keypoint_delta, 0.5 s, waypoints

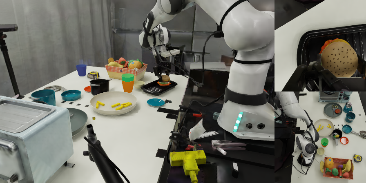R 178 444 1284, 20 96 -20, -74 1 -68, 67. Camera 503, 0 38 93, 100 0 0

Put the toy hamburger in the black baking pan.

R499521503463503477522501532
